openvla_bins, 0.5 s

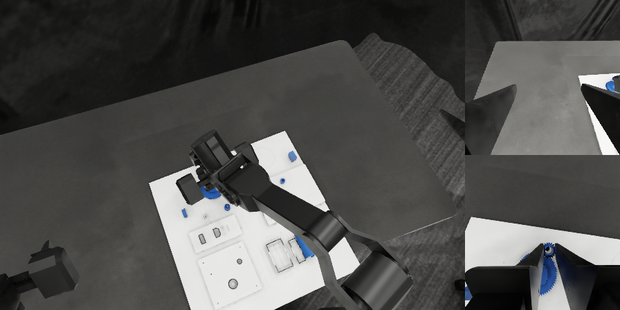R -52 34 803, -31 -10 95, 85 -49 22, 12. L -322 154 494, -25 -36 90, 94 -31 13, 86. Camera 789, -1 -43 -90

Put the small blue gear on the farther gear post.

127 127 131 121 134 125 0 128 128 128 128 128 128 255
